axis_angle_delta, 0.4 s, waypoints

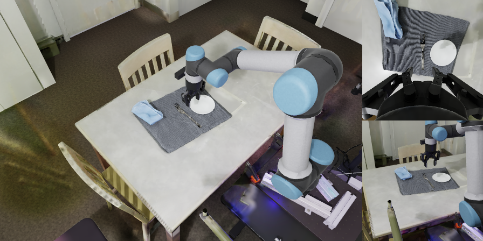R 566 108 159, 0 -1 -100, 0 -100 1, 56. Camera -32 759 1162, 44 -42 -80, -69 -72 0

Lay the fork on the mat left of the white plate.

position: 0.1 -0.1 0.2; rotation: 0.03 -0.96 -0.27 0.4; gripper: 5.6
